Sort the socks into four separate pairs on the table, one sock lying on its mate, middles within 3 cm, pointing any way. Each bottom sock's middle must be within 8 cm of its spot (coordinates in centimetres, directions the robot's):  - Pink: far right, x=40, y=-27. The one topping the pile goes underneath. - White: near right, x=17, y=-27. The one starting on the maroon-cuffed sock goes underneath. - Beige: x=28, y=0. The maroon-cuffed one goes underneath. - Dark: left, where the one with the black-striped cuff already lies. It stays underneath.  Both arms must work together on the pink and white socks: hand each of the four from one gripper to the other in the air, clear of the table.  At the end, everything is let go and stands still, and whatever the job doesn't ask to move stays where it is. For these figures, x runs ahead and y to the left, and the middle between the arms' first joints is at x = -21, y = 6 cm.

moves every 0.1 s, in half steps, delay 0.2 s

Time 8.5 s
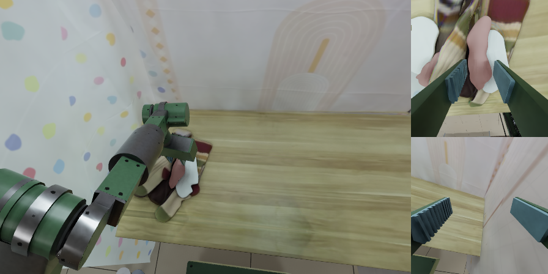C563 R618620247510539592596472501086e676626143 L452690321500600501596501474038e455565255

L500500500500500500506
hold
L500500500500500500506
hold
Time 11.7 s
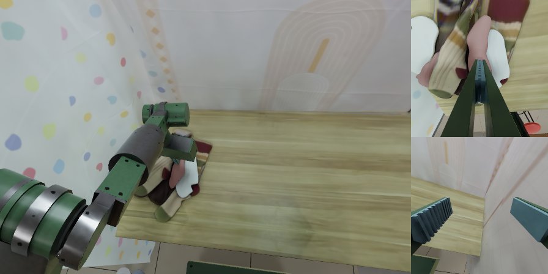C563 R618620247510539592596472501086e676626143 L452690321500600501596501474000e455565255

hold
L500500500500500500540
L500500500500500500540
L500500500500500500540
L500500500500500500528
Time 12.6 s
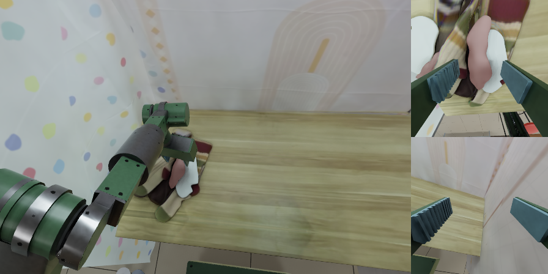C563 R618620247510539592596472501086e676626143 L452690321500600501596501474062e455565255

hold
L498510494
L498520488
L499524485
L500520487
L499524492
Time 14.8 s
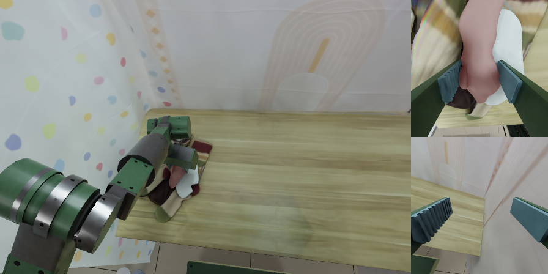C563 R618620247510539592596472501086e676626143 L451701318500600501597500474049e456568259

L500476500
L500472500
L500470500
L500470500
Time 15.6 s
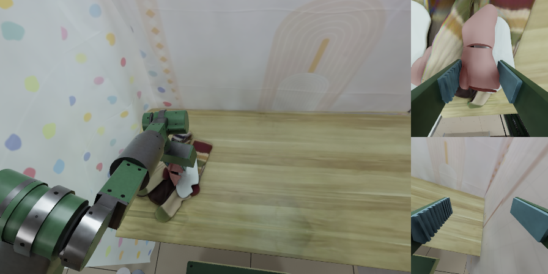C563 R618620247510539592596472501086e676626143 L451692317500600501597501474049e455565255

hold
hold
hold
L502498499500502500500e500500500
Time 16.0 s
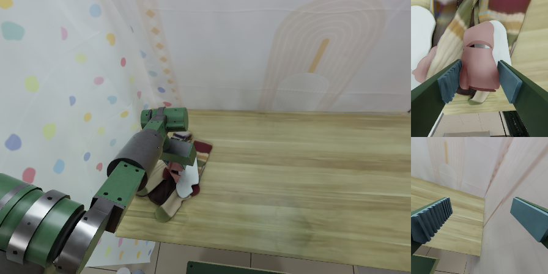C563 R618620247510539592596472501086e676626143 L451690317500600501597501474049e455564254

L511494500499508498500e499498498
L523488504499518496500e497496499
L533482507500528494500e496496500
L541476508499536492500e495492498
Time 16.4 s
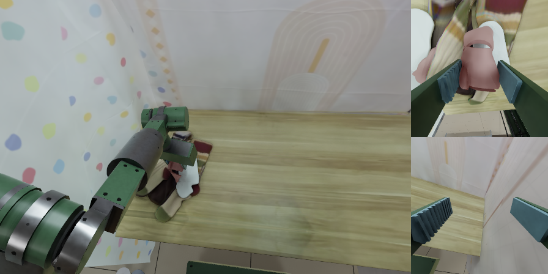C563 R618620247510539592596472501086e676626143 L454689318501600500595499468049e455563254

L550468507500540489500e492492497
L556462507501546487500e492490495
L560458505501552487500e490490495
L562454505503554486500e490490495
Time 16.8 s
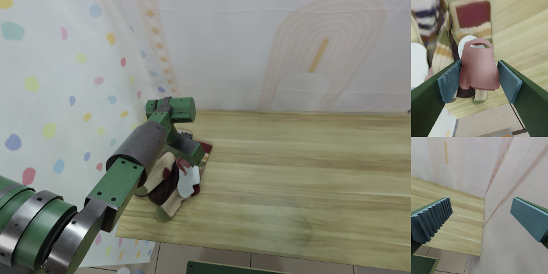C563 R618620247510539592596472501086e676626143 L464683319508600499580493440049e453562253

L563448504505556485500e490488495
L563444502505558485500e490488495
L562442500507560485500e490490495
L559440499509558484500e490488495
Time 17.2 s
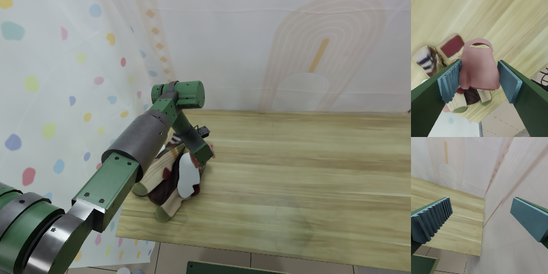C563 R618620247510539592596472501086e676626143 L477672320518598496547488412049e451559252

L556440496509556484500e489488493
L550442496510552486500e490490495
L545446494510548488500e492490495
L538450494510544488500e492492495
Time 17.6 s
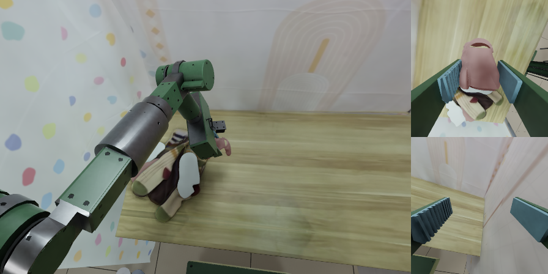C563 R618620247510539592596472501086e676626143 L489660319526596493505491400049e449557251

L532456494508538488500e492492497
L524464495507530491500e494494496
L518472496506522493500e497496497
L511484496503512497500e497496497
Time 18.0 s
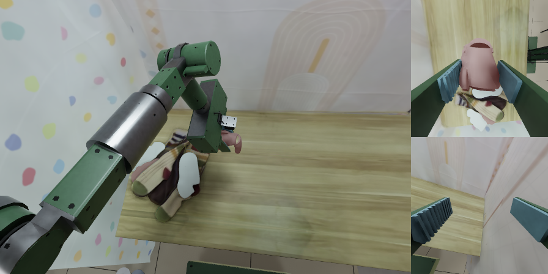C563 R618620247510539592596472501086e676626143 L496651318532594491476499403049e448556250

L504494499e498498501
hold
hold
hold
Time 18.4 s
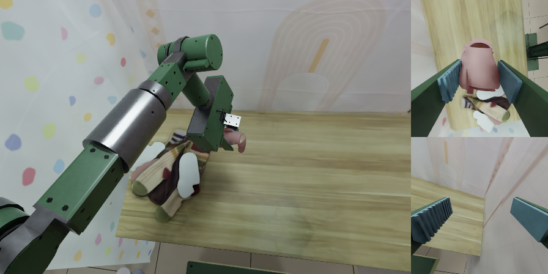C563 R618620247510539592596472501086e676625143 L497648318533594491471500404049e447555250

hold
R500498500e499498498
R500488506501500504500e494488489
R499474515505502507500e488470479
R498460524505502509500e481450471
R500450534506502511500e475434467
R502440544508502510500e468418465
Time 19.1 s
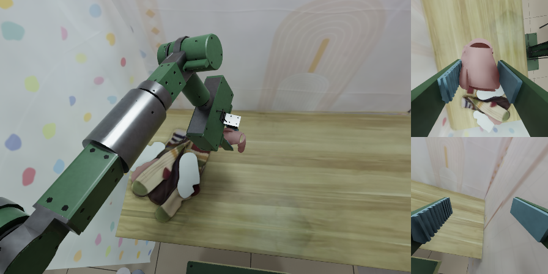C563 R618615250509537592597477500086e674619139 L497648318533594491471500404049e447555250

R501434553509502507500e459402471
R499430565509502507500e452388480
R494428575510500505500e447378494
R489430585511496500500e441372509
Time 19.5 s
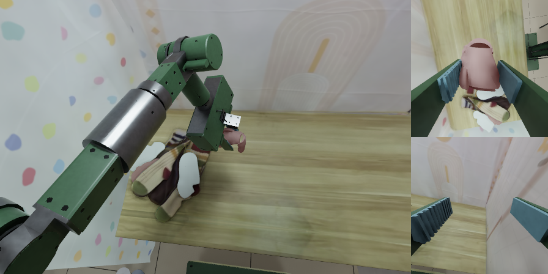C563 R618601262508531595599484497086e666600134 L497648318533594491471500404049e447555250

R480434593509492496500e437370526
R469442599509490495500e433370544
R458456604506486493500e432376562
R447470603505482492500e432386575
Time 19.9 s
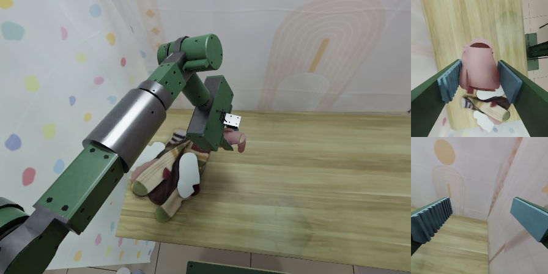C563 R613586281503522597599483501086e654575139 L497648318533594491471500404049e447555250

R439484598503482490500e433400583
R431498590500480489500e436414586
R428508581498478490500e443430586
R434516568497478493500e449446579
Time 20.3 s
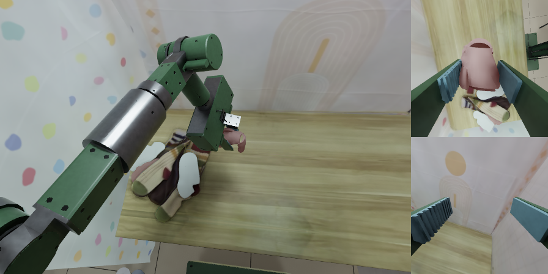C563 R601581301491519598596477514086e641554153 L497648318533594491471500404049e447555250

R441520554498482494500e457460567
R457518538497488497500e468472551
R472512523499492496500e482484530
R488504509e494494513
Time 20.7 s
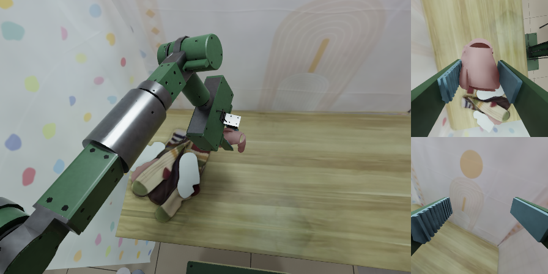C563 R588584312478521595593473527086e632545166 L497648318533594491471500404049e447555250

hold
hold
hold
hold
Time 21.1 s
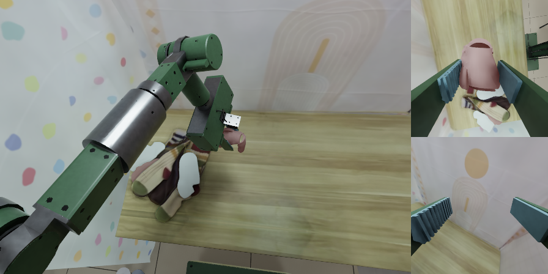C563 R587585314477522595592473528086e629543171 L497648318533594491471500404049e447555250

R492504507499496498500e479488508
R468516523497490497500e465480532
R432534541494480496500e457474567
R398558553489468493500e444472602
R367584556488458490500e421474630
R347612547481452494500e413486650
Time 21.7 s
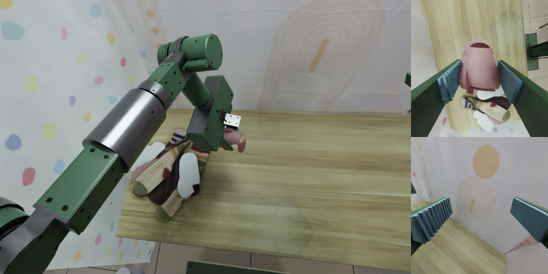C563 R574591321464526590586471543086e621540183 L497648318533594491471500404049e447555250

R331636527473446497500e411504660
R325656502471442496500e407522661
R333660475470442499500e410538653
R351650451468446501500e418550634
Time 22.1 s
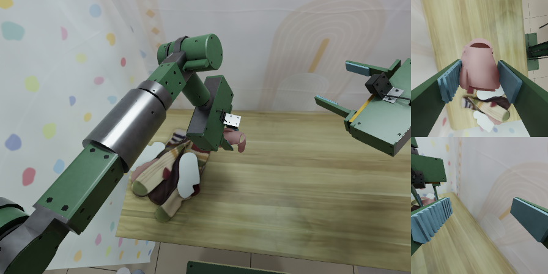C563 R540616327435540565562479576086e604539212 L497648318533594491471500404049e447555250

R377628440469454503500e429552608
R409596445475464503500e444544579
R448558464485478501500e466528545
R481524484494492500500e487510516
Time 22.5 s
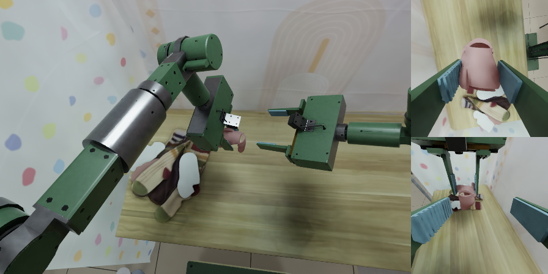C563 R513642316417548530533498594086e590547235 L497648318533594491471500404049e447555250

R497504497
hold
hold
hold
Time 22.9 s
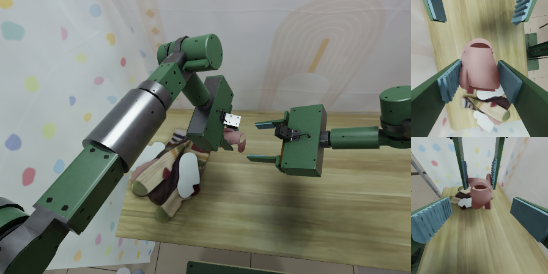C563 R511645314417549525529501596086e587551240 L497648318533594491471500404049e447555250

hold
R481512507e498508511
R449530519e501528536
R441534520e503532542
R469518509e501518521
R494504502
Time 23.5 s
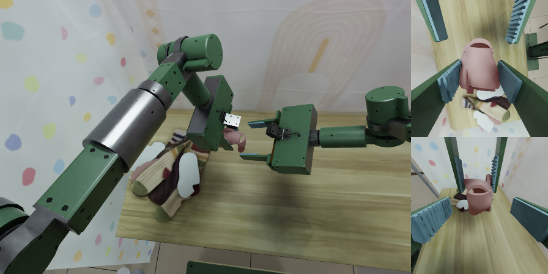C563 R503649317416548525529501596086e587553243 L497648318533594491471500404049e447555250

hold
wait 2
R500500500500500500495
R500500500500500500495
R500500500500500500493
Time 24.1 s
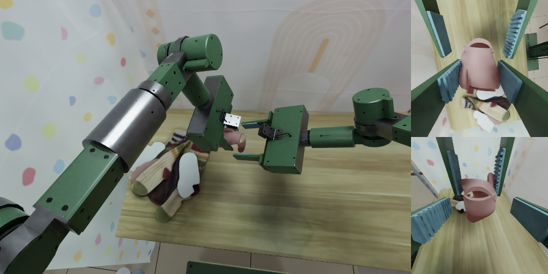C563 R502650317416549525529501596084e587555245 L497648318533594491471500404049e447555250

R500500500500500500493
R500502500500500500493
R500500500500500500493
R500500500502500499493
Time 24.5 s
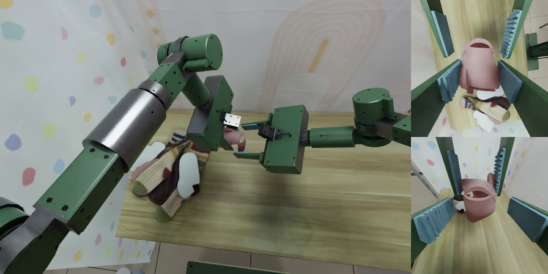C563 R502650317416549525529501596075e587555245 L497648318533594491471500404049e447555250

R500500500502500499493
R500500500500500500493
R500500500500500500493
R500500500500500500493
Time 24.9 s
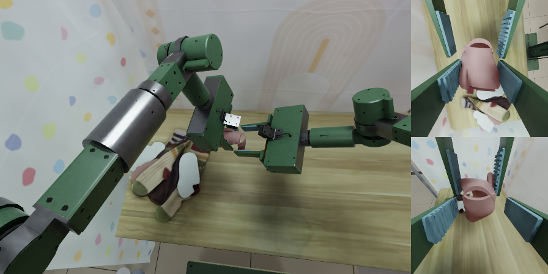C563 R502650317416549525529500596065e587555245 L497648318533594491471500404049e447555250

R500500500500500500493
R499500498500500500493
R500500500500500500495
hold
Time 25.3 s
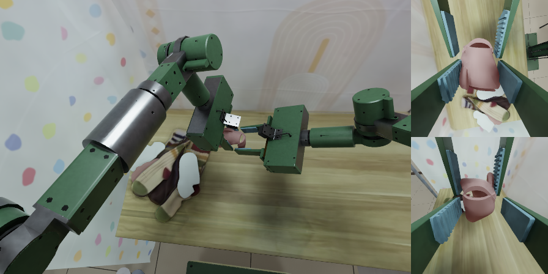C563 R502650317416549525529500596055e587555245 L497648318533594491471500404049e447555250

hold
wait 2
R500500500500500500495
R500500500500500500495
R500500500500500500493
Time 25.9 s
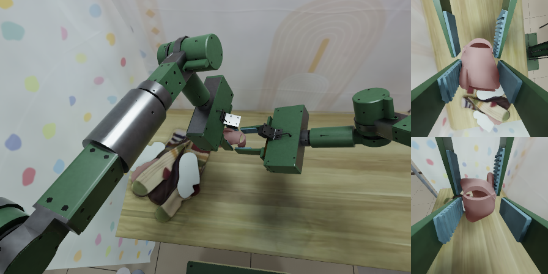C563 R502650317416549525529500596051e587555245 L497648318533594491471500404049e447555250

R500500500500500500493
R498500501500500500493
R500500500500500500493
R500500500500500500493
